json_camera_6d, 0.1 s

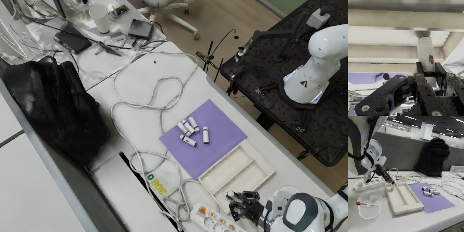R 222 309 929, -47 -17 86, -77 55 -32, 22. Camera 1041, 1 -44 -90
{"arm": {"position": [0.222, 0.309, 0.929], "rotation": [0.417, 0.818, 0.396, -0.775, 0.548, -0.316], "gripper": 0.022}}

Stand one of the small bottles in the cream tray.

{"arm": {"position": [0.221, 0.313, 0.931], "rotation": [0.423, 0.817, 0.392, -0.774, 0.551, -0.312], "gripper": 0.000}}
